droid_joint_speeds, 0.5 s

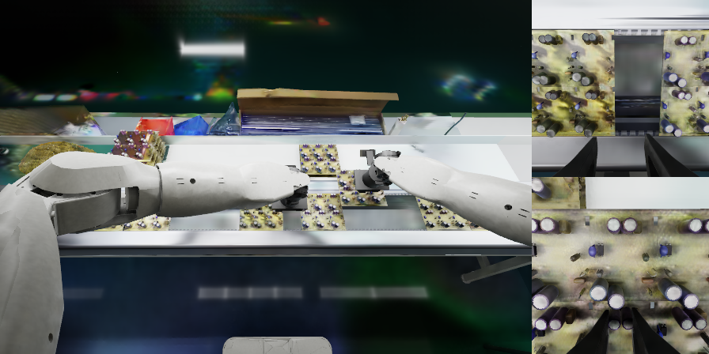R joints -52 -48 86 80 -112 -35 -41, 611 -276 85, 25 -2 -97, -1 -100 2, 18. L joints 66 24 -106 -86 137 12 -59, 536 -15 102, 22 -1 -98, 0 -100 0, 36. Torso joints -92. Base. Head 0 58. Camera 161 58 861, 54 -1 -84, 0 -100 0

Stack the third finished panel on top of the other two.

[-0.06, 0.23, -0.01, -0.27, -0.02, -0.08, 0.02, 1.00, 0.00, 0.00, 0.00, 0.00, 0.00, 0.00, 0.00, 0.59, 0.000, 0.000, 0.000, 0.000, 0.00, 0.00]
